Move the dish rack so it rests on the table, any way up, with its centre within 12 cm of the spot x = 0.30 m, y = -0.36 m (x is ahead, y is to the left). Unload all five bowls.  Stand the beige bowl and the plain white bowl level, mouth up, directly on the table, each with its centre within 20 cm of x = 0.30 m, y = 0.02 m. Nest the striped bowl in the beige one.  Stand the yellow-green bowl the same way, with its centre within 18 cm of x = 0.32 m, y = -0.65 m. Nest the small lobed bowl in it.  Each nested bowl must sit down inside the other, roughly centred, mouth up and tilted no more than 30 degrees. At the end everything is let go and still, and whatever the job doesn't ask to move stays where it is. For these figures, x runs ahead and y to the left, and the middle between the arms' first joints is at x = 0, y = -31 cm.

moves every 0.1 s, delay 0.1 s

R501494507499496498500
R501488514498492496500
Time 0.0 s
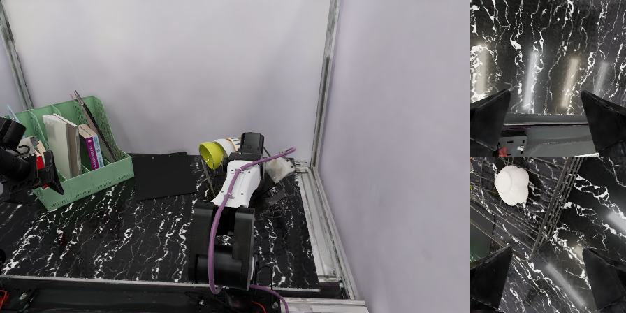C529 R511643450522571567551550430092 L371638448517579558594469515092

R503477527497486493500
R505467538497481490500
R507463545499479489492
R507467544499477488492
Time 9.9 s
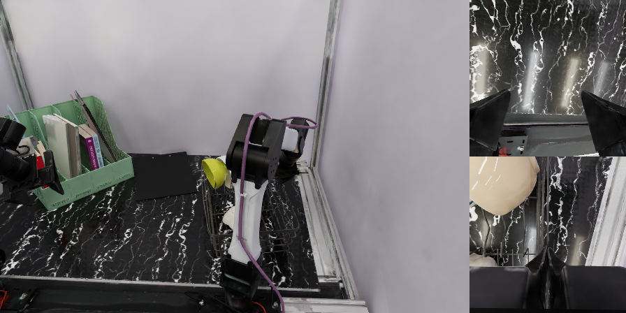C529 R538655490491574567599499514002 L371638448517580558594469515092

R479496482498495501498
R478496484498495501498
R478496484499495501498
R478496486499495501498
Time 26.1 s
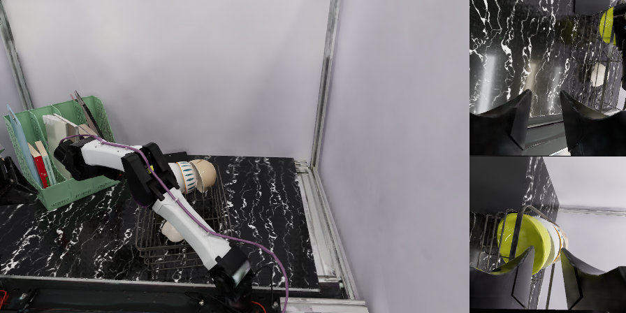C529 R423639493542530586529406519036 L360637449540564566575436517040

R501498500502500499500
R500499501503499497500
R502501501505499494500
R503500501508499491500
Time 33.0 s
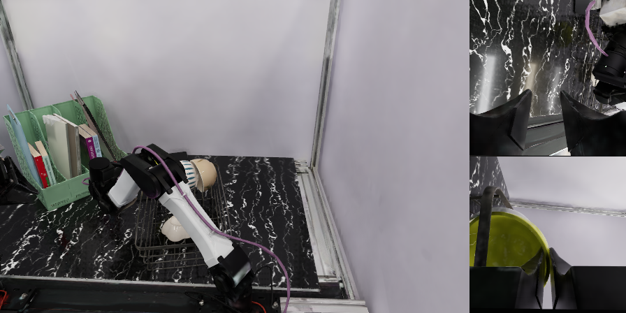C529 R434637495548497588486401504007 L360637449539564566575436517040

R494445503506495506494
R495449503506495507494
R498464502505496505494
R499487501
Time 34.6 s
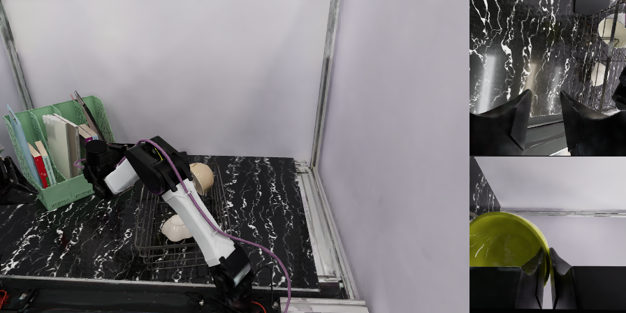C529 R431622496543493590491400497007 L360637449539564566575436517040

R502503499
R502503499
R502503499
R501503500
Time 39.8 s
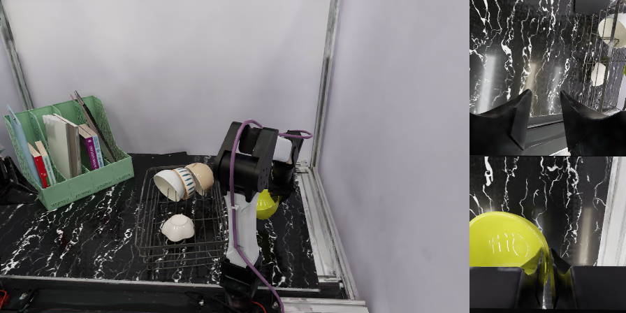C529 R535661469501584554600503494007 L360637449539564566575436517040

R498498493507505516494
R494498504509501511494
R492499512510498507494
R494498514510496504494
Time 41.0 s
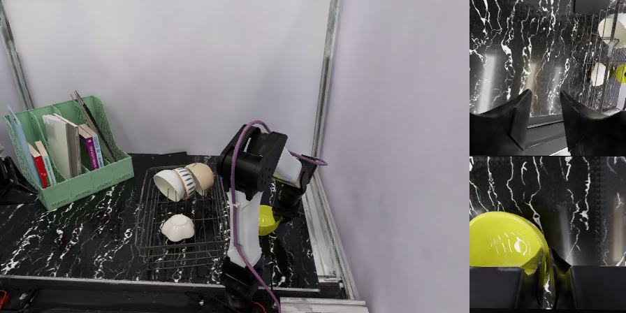C529 R535674462492583556596521482007 L360637449539564566575436517040

R500501510505496499494
R500500508504496499494
R500500505503496499494
R499500504502496499494
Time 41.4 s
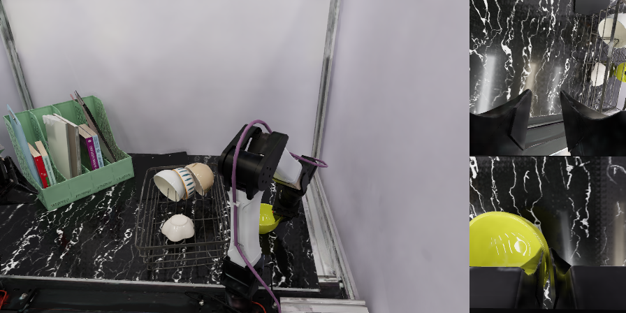C529 R535674464492581559596522483007 L360637449539564566575436517040

R499500503502497499494
R499500503502497499494
R499500503502497499494
R500500502501497499494
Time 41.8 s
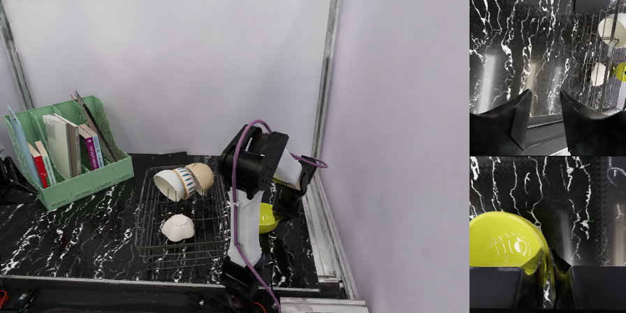C529 R535674464492580559596522483007 L360637449539564566575436517040

R500500502501497499494
hold
hold
hold
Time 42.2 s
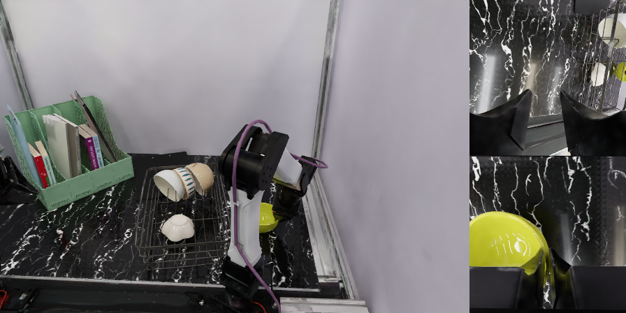C529 R535674465491580560596523484007 L360637449539564566575436517040

hold
hold
hold
R500500500499499499509 L510498508499501499500
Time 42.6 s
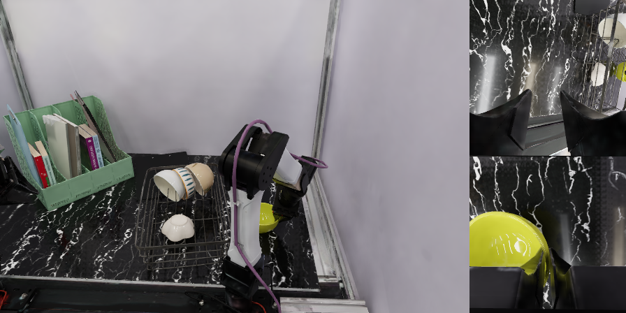C529 R535674465491579560596522485007 L360637449539564566575436517040

L519497516498502497500
R500500500499499499514 L530496525498501496500
R501500500500499499507 L533494531498498496500
L533493534499494496500
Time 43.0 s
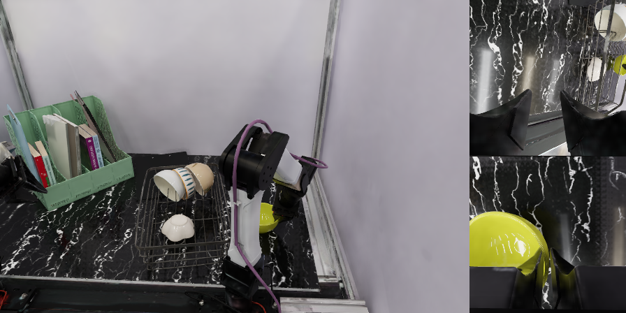C529 R535675465490580559596522486017 L369638451546566559574435515040

R501496501 L520492529501492497500
R501493502501500499507 L520490530503489498500
R502490502501500499507 L523491531503487498500
R503488502501501499506 L533493533503487498500
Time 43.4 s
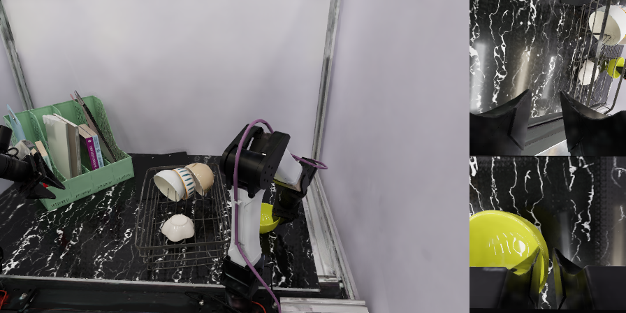C529 R535675464490581558596522486020 L378639457545568558573435520040

R504487504 L524493527503489498500
R506477507503500499500 L522491530505485497500
R509467509504500498500 L524489533506483496500
R511457510505500498500 L534489535507482496500
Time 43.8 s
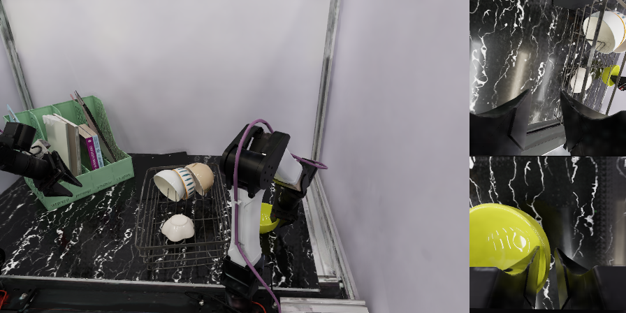C529 R534675463489582556596523485021 L386640461542569559571434525040

R511461510506501498500 L526489529507486496500
R501461508504499499500 L523488531508483495500
R490462508501496500500 L525485532510481493500
R482458509499494500500 L534485535511480492500
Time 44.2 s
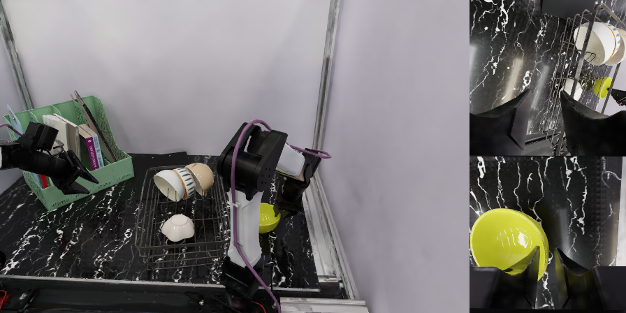C529 R536668464490582556596522485021 L396640466538567564568433530040

R486463509501495499500 L528486527510485493500
R478466507499494499500 L526484529510483491500
R472469503496494499500 L528482530512482490500
R464465506493492499500 L537482532512481488500
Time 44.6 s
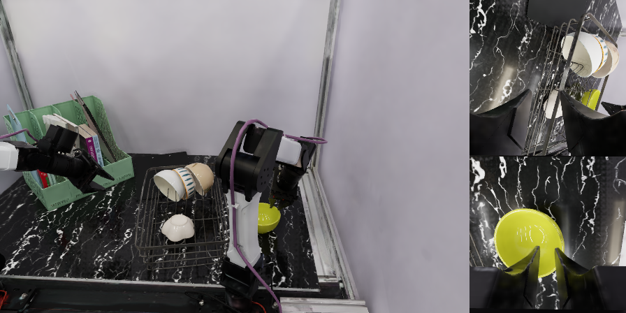C529 R531661466486584553597522491021 L406641471533563570562429535040

R473469506496495499500 L530485524510486490500
R473471502494497499509 L528484524511484488500
R471477496491498500509 L530483524512484487500
R463474497489496499507 L539484526512483485500
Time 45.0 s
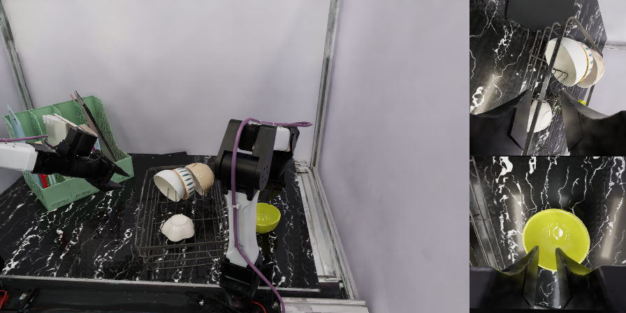C529 R521654467482588544598520499029 L417641476529557577552423537040

R471478500492497499500 L531486520510487488500
R472484498490498499506 L529486519510486487500
R473489495488499499506 L529485517511485485500
R469488496487497498500 L535486517511485484500
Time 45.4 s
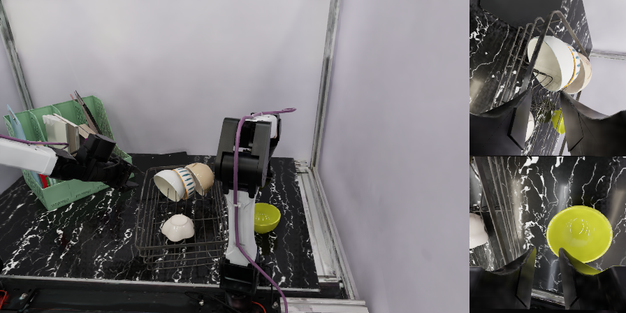C529 R512649467481592535598519505035 L428641480527550582542417537040

R472487498490497498500 L531490512509488486500
R477492499491499499500 L516487511508490489500
R482497501492500500500 L504483510507491492500
R482499503493500500500 L499482509507493494500
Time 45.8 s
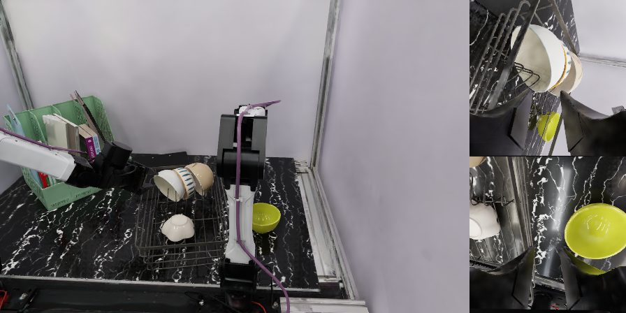C529 R504648468480595525598518510035 L436643480527546585534413537040

R482499505495500500500 L499485506505495495500
R485497505497501500500 L499488505504495496500
R488495505498501500500 L499490504504496497500
R489495506498501500500 L499491503503496498500
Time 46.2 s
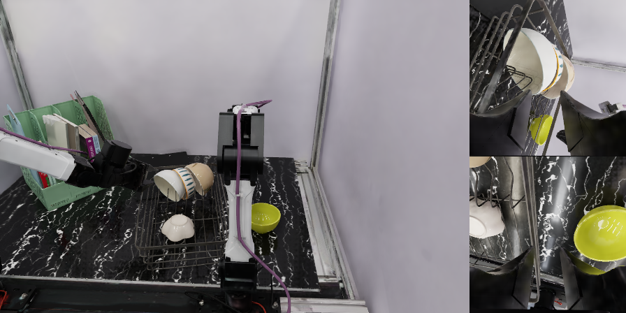C529 R499650468480596518597518513035 L436641482525543587530411535040

R489495506 L499493503503498498500
R488496506498501501500 L500495501
R490495505 L501498500
R493494505
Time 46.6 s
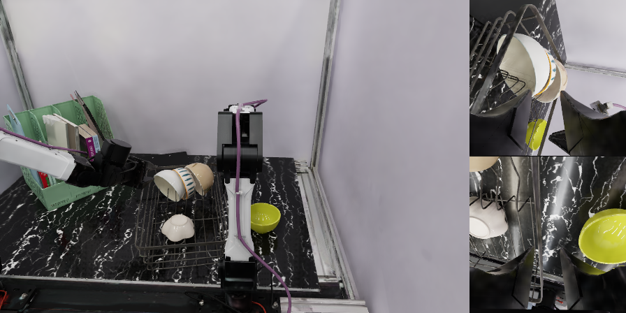C529 R497651469479597515597519514035 L436639483523540589527410534040

R495493504 L500501498
R496492504 L500502498
R496492504 L500502498
R496493504 L500502498
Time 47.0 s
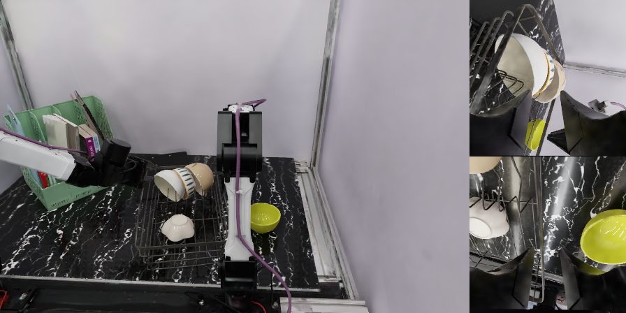C529 R496650469479597515597519513035 L436638483524540589527410533040

R497497501 L500502498
R498499499 L500502498
L500502498
L500502498
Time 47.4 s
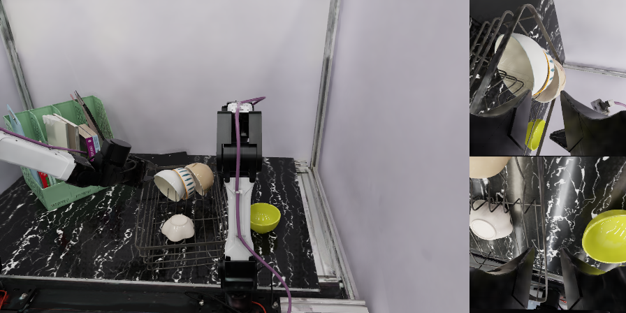C529 R495649470479597516597519511035 L436638483524540589527410533040

L500502498
L499502499
L499502499
L499502499
L499502499
L499502499
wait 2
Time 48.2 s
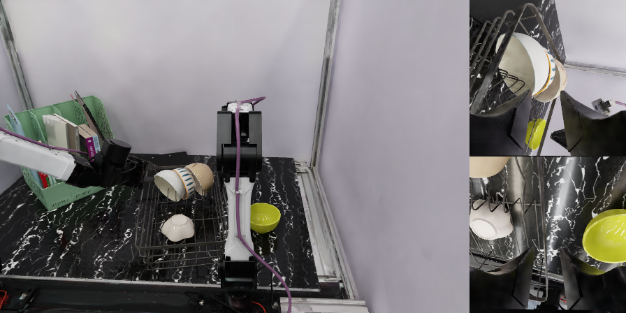C529 R495649470479597516597519511035 L436639483524540589527410534040

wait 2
R497506501 L500501503500497501500
R493512502 L500503506501495502500
R490523504 L501506512503492503500
R488534505 L504509518504488504500
R489542506 L508510523504489503500
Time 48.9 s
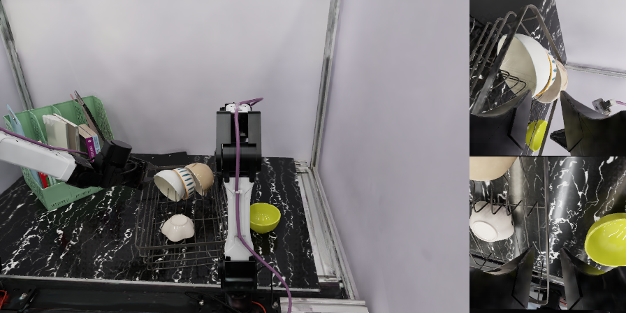C529 R493651470479596516597519513035 L436640483521540589528410534040

R491541508 L510507523504492501500
R493533509 L508502520503494500500
R495525509502502500493 L509499521504495498500
R497519508502502500493 L511499521504495498500
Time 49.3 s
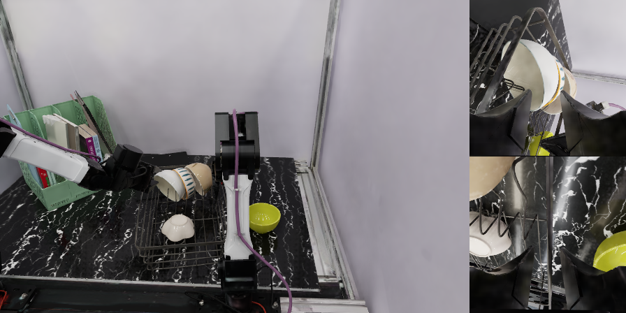C529 R490662471478597514597520513034 L439644487516540590530411534040

R498516505502501499495 L510501520503496498500
R499513502 L507503519503496499500
R500510500 L506501518503496499500
R501507500 L505501518503496498500
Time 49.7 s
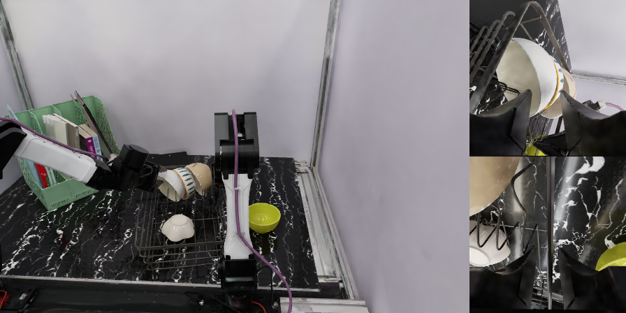C529 R490664473478596515597520514029 L442646489516540590530411534040

R502507499 L504501518503496499500
R502506498 L503502518503496499500
R502505499 L504503518502496499500
R501502500 L503501516502496499500
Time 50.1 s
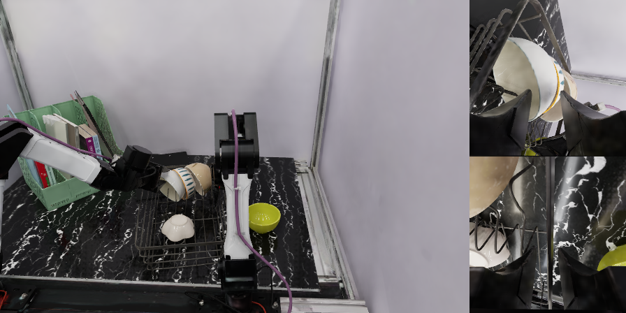C529 R489666473478596516597520513029 L443647491516539591529411534040

R501501500500501500470 L501500514502497499500
R501500500500501500470 L500499512502497499500
R500500499499500500482 L499499512502497499500
L500499511502497499500
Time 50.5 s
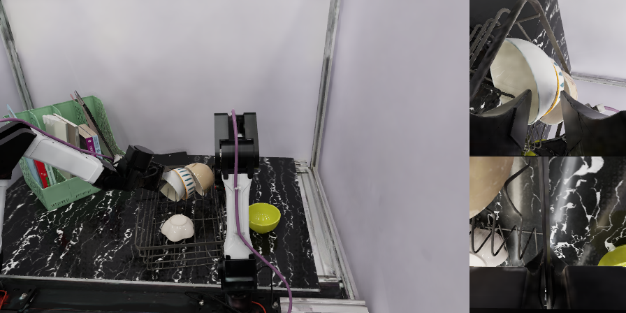C529 R490666473479597516597519513003 L444647492516539591529411534040

L500499511502497499500
L500499510502497499500
L499499507502498499500
L498498503
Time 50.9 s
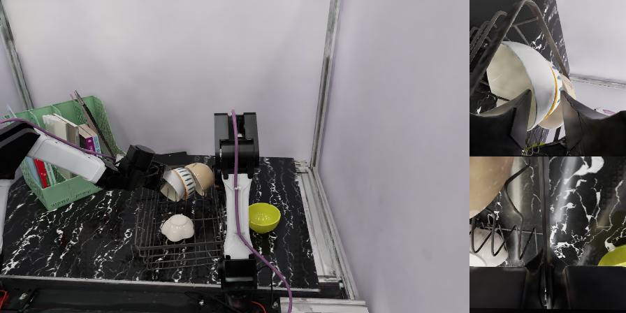C529 R490666473479597516597519513003 L444648494515538591528410533040

L499498501
hold
hold
hold
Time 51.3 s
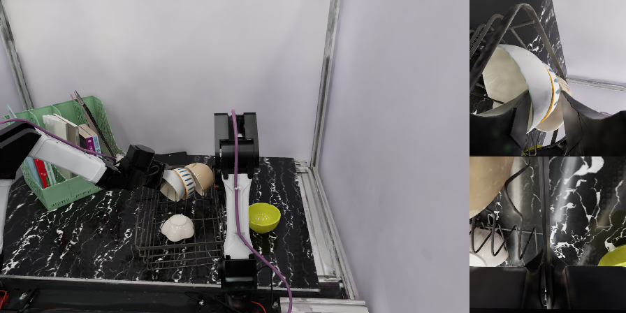C529 R490666473479597516597519513003 L444647495514537592527409532040

hold
hold
L500502499
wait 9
L500501499500500501495
L500501499500500501495
L500501499500500501491
L500501499500500501491
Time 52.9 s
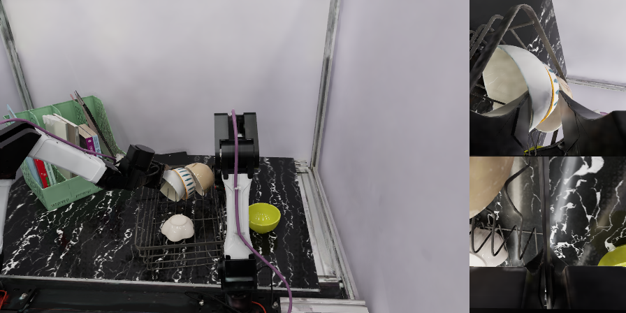C529 R490666473479597516597519513003 L444647495514537592527409532033

L500501499499500501491
L499501499499500500491
L500500499500500500491
L500499500500499499491
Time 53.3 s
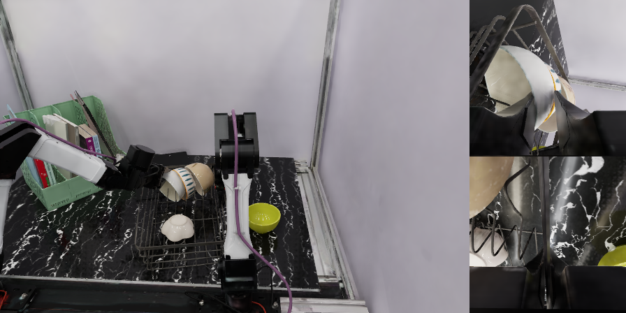C529 R490666473479597515597519513003 L444648495514538592528410533023

L501498500500500499491
L500498500500499499495
L500498500500500499495
L501498500500500499495
